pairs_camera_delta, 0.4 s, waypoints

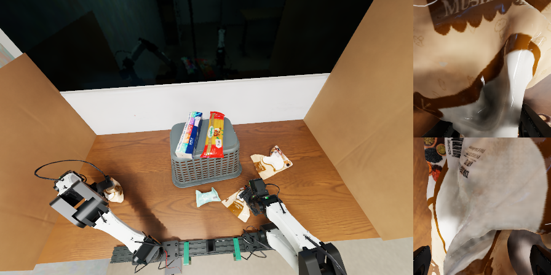R 216 335 829, -15 33 93, 62 76 -17, 75. L -560 331 850, 11 59 80, 68 55 -49, 41. Camera 894, -3 -63 -77

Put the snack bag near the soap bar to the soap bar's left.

R: position x=+2 y=-5 z=-14 rotation rx=-0.4 ry=+0.0 rz=+0.2 grip=+1 | L: position x=-1 y=-15 z=-18 rotation rx=+0.0 ry=-0.4 rz=+0.2 grip=-4
